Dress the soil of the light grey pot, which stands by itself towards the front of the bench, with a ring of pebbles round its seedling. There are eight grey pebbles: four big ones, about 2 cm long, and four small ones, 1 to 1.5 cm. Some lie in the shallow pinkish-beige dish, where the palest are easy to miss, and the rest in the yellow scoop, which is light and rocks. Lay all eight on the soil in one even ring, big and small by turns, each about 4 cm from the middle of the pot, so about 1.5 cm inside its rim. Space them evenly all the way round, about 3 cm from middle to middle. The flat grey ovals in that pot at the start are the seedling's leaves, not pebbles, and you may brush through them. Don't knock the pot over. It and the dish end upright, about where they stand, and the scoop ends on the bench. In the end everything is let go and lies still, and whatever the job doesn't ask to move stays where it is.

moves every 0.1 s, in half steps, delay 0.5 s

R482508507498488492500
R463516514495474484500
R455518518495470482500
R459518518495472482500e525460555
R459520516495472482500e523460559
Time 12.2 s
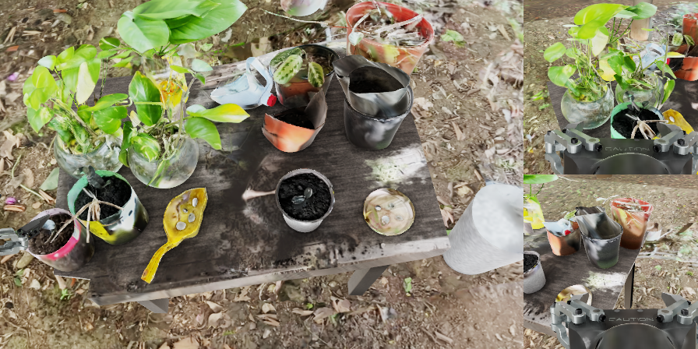C563 R616656321467559574591501540101e638614177 L398657323530560574593500462101e380614177

R459520516495470482500
R459520516495470482500
R459518520495470482500
R457518518495472482500
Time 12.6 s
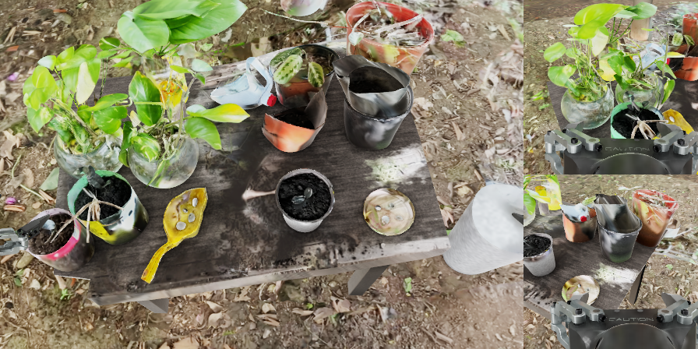C563 R609659324462565565583493556101e642610185 L398657323530560574593500462101e380614177

R459518518495472482500
R457518518495470482500
R459516520497470482500
R461516518497474484500
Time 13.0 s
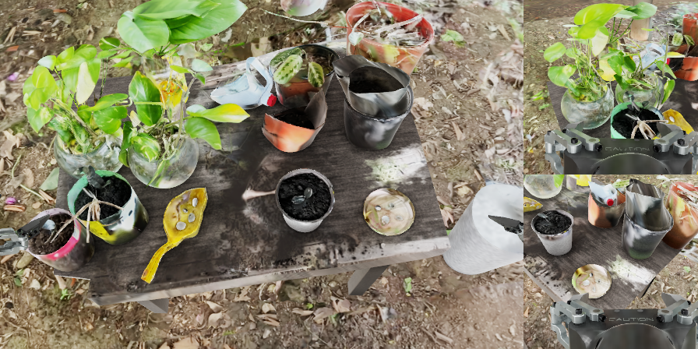C563 R600663327458573554567485573101e646604198 L398657323530560574593500462101e380614177

R467514514497478486500
R475510511497482488500
R488506507498490494500
R490504507498492496500
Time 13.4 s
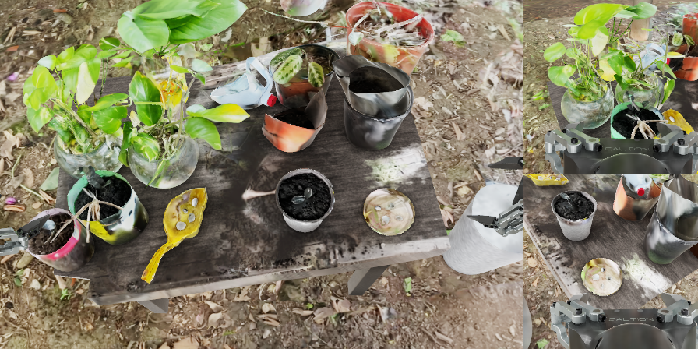C563 R591667330458581541546480586101e648602213 L398657323530560574593500462101e380614177

R490506505498492494500
R486506507498490494500
R488506505498492496500
R488504507500492496500
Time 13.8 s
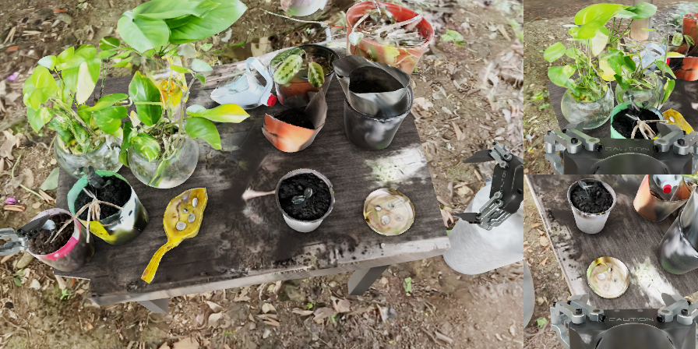C563 R584670332461586533531478593101e647600225 L398657323530560574593500462101e380614177

R490506505498492494500
R490504505498492494500
R496502504
hold
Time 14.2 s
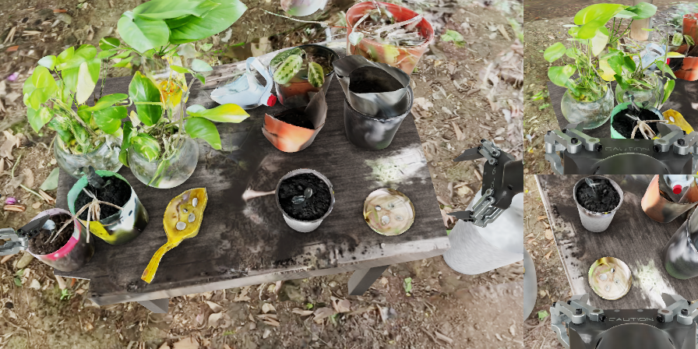C563 R582671333462588530524479595101e647599230 L398657323530560574593500462101e380614177

hold
hold
hold
hold
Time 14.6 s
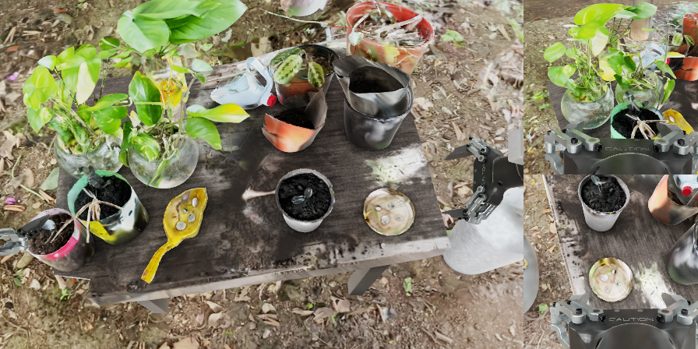C563 R579672334464589527518478596101e646598234 L398657323530560574593500462101e380614177

hold
R492516508498486494460
R481534515497472486460
R475542519497466482460
R479546515497466482460
R481546515495468482461
R483548513495468482474
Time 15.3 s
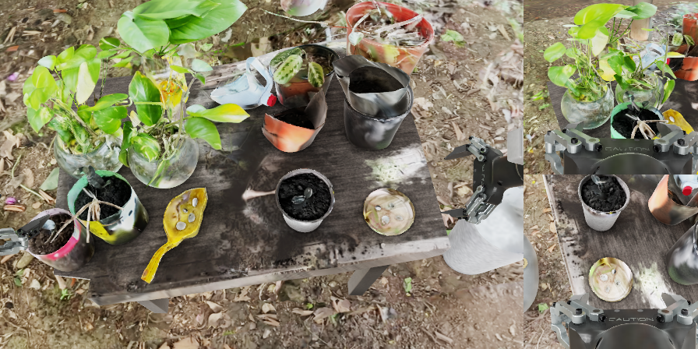C563 R579673335464590526516478596096e645598236 L398657323530560574593500462101e380614177

R483548513495468484489
R485550511495468484500
R485550511497466482500
R488550507495466482500
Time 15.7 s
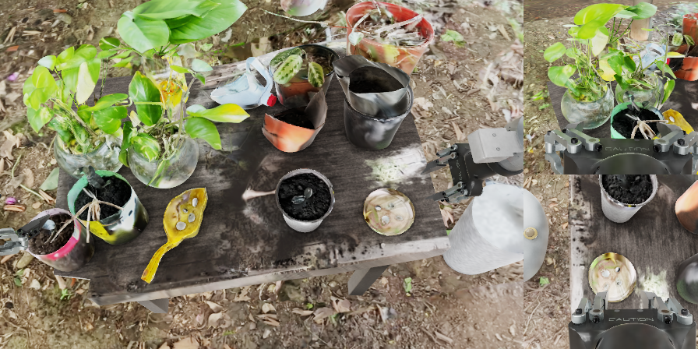C563 R575681338471594517489479597040e641597249 L398657323530560574593500462101e380614177

R492532504497482490500
R496528504498486492500
R498532504499480488500e472488533
R492534500497480488500e468486536
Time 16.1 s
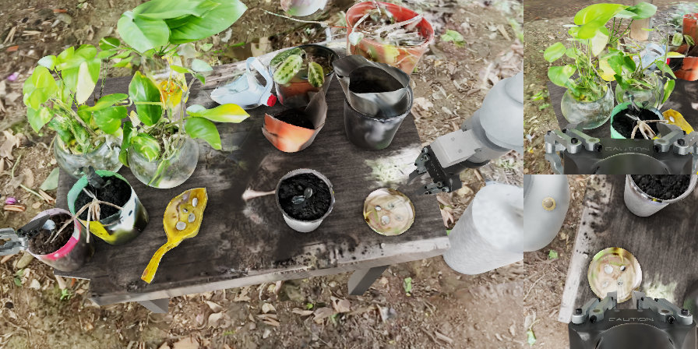C563 R572690341481598508463485592022e634596262 L398657323530560574593500462101e380614177

R498516502498488494500
R500512504498492496500
R500516502498490494500
R496518500498488494500
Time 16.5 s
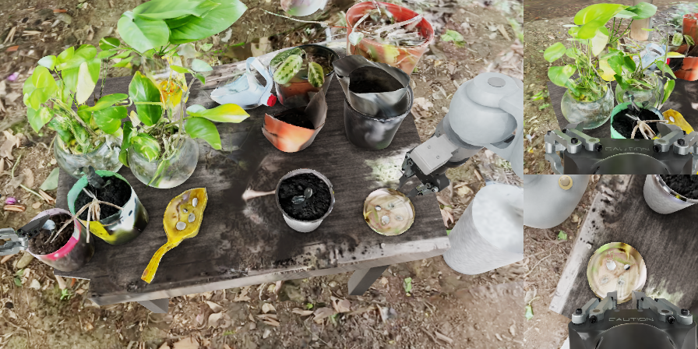C563 R571697342489599504447491584022e629596270 L398657323530560574593500462101e380614177

R498518498498490494500
R498518498498490496500
R498518498498490496500
R500516498498494496500e485490511
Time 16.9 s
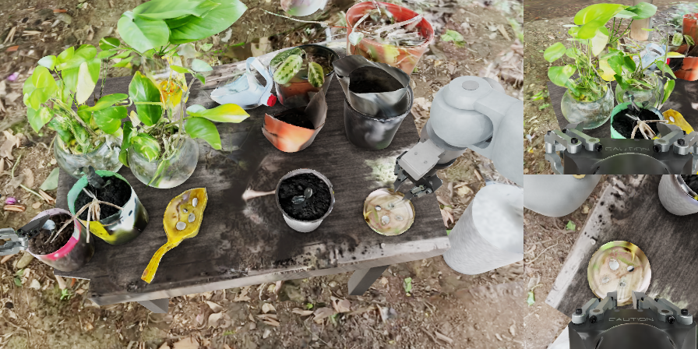C563 R570701343494600502438495579022e624595274 L398657323530560574593500462101e380614177

R496508498e490488507
hold
hold
hold
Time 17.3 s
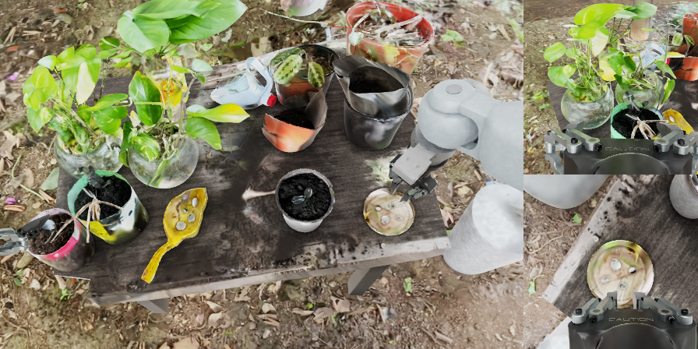C563 R570704343498600500432498573022e622595277 L398657323530560574593500462101e380614177

hold
R498516500
R500526502
R502530498
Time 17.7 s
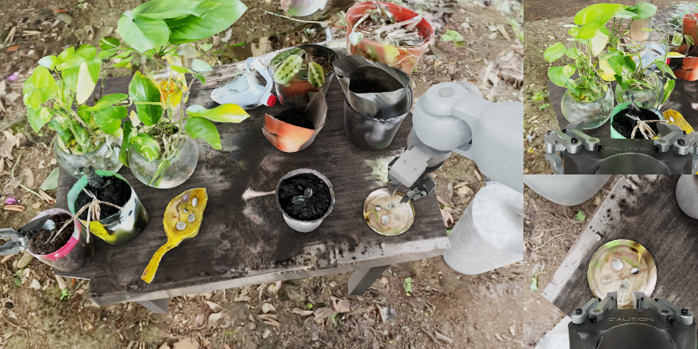C563 R570706343499600500431500572022e620594279 L398657323530560574593500462101e380614177

R502526498
R500520498
R500518498
R500518500
R502518498
R502518498
